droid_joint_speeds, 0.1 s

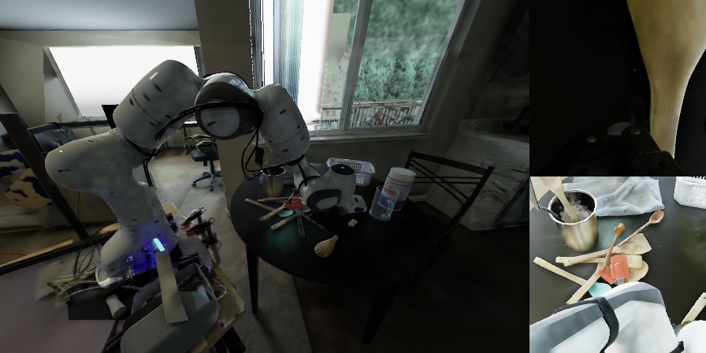R joints -47 55 15 -98 -9 161 -27, 591 -362 28, 20 1 -98, 5 100 2, 38. Camera 11 -574 592, 58 67 -45, 75 -66 -3

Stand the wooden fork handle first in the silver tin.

[0.00, 0.00, 0.00, 0.00, 0.00, 0.00, 0.00, 0.57]
